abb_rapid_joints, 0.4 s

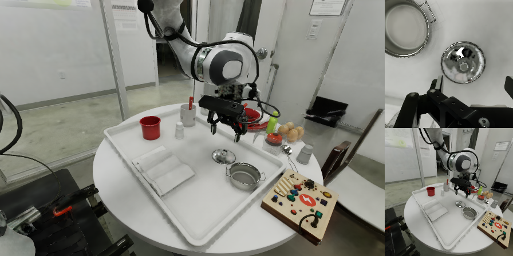R joints -5 34 -2 -106 2 140 -14, 635 -77 94, -1 0 -100, -11 99 0, 84. Camera 148 -359 455, 64 58 -50, 69 -73 3
MoveAbsJ [-5.2,34.3,-1.9,-106.3,1.6,140.0,-14.0], vmax, fine, tool0;
g_MoveTo 84.1;

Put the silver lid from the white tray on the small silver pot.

MoveAbsJ [-5.8,35.5,-1.4,-105.7,2.1,140.9,-15.0], vmax, fine, tool0;
